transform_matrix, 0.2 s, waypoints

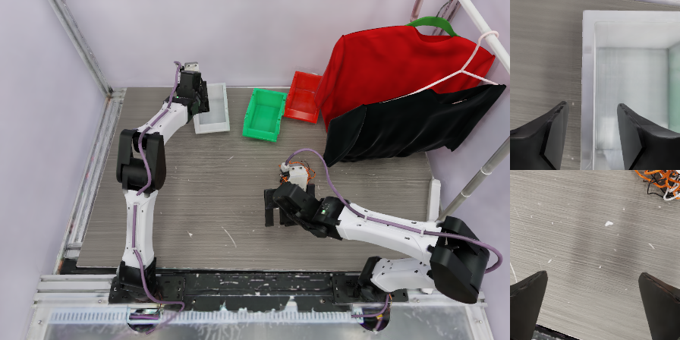R 196 -71 89, 60 28 -75, 21 -96 -18, 89. L 609 214 71, 78 10 -62, 12 -99 -1, 47. Camera -165 2 961, 50 0 -87, 0 -100 -1
right matrix: 0.773 0.213 0.598 0.196 0.051 -0.960 0.275 -0.071 0.633 -0.182 -0.753 0.089; gripper: 0.089
left matrix: 0.616 0.118 0.779 0.609 0.069 -0.993 0.097 0.214 0.785 -0.006 -0.620 0.071; gripper: 0.047

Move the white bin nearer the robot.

right matrix: 0.773 0.213 0.598 0.196 0.052 -0.960 0.275 -0.071 0.632 -0.181 -0.753 0.089
left matrix: 0.603 0.100 0.791 0.620 0.057 -0.995 0.083 0.218 0.796 -0.005 -0.606 0.066; gripper: 0.034
